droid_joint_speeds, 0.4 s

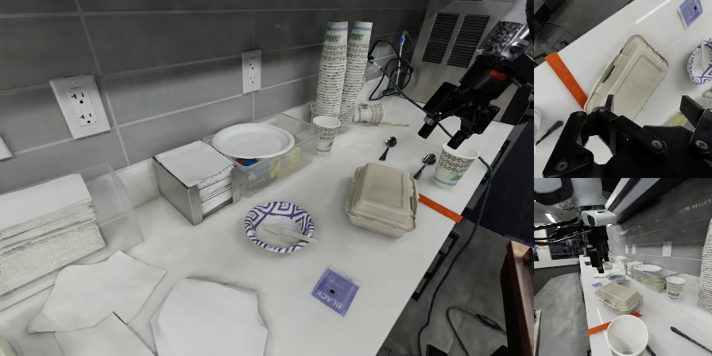R joints -10 -34 -14 -156 14 132 15, 384 -107 208, 26 23 -94, 68 65 34, 89. Camera 431 503 455, 42 -70 -57, -85 -53 3

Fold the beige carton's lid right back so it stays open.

[0.26, 0.38, -0.26, -0.13, 0.87, 0.47, -0.05, 0.00]
